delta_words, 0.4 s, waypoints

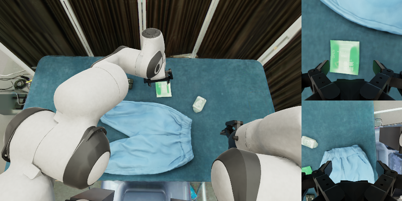R 243 553 50, -2 100 1, -15 0 -99, 85. L 53 784 399, 14 98 -12, -99 13 -10, 85. Camera 865, 1 93 36, 100 -1 0

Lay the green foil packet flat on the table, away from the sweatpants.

L right 12 down 19 away 20 tipnear 1 cw 5
